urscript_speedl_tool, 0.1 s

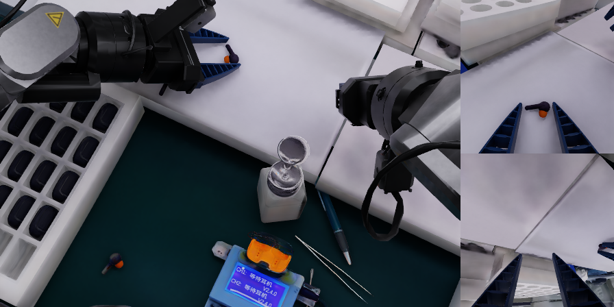R 180 747 353, -7 85 52, -99 -3 -10, 44. L -7 808 433, 81 52 27, 35 -5 -93, 43. Camera 861, 0 95 33, 100 0 0

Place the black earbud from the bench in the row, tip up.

speedl(in_tool([0.000, 0.000, 0.000, 0.00, 0.00, 0.00]), a=5) # right
rq_move(142) # right
speedl(in_tool([0.002, 0.000, -0.005, 0.00, 0.00, 0.00]), a=5) # left
rq_move(203) # left
